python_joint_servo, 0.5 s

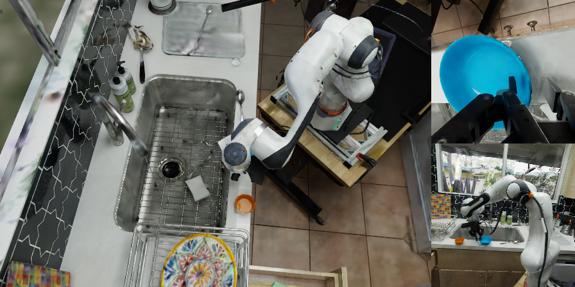R joints -12 13 13 -111 -12 107 66, 522 -33 276, -29 -16 -94, 82 47 -33, 36. Camera 951 300 1492, -31 -34 -89, -75 66 0
arm.servo_j([-0.202, 0.229, 0.223, -1.934, -0.209, 1.865, 1.151])
arm.gripper.move(0.036)

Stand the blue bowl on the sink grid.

arm.servo_j([-0.208, 0.209, 0.220, -1.970, -0.203, 1.909, 1.143])
arm.gripper.move(0.000)
